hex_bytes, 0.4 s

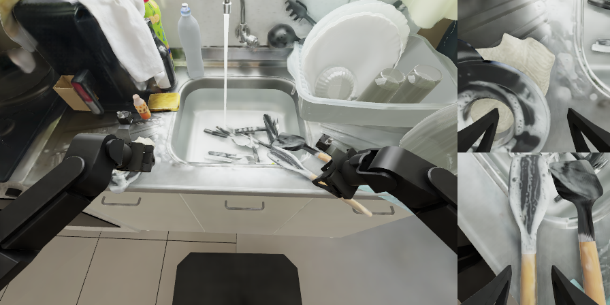R 234 490 213, -33 90 30, 66 -1 75, 44. L -255 489 262, 2 94 34, 100 0 -6, 78. Base. Camera 649, -1 86 50, 100 1 0

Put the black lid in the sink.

7D48028638047FB8058F07D47F78788017EF809377800800800
